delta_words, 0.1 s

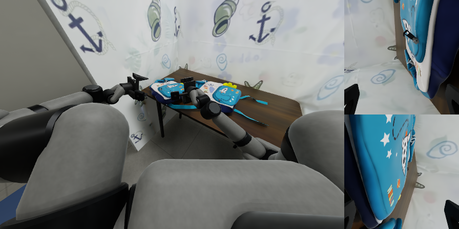R 65 315 511, -35 37 86, -15 -93 34, 89. L -150 291 499, 69 27 67, -20 96 -19, 89. Base. Camera 426, 0 72 69, 100 0 0

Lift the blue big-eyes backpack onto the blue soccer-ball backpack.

R right 1 down 27 away 5 tipnear 1 open 1 L right 5 down 24 away 3 tipaway 0 open 1 B500500500
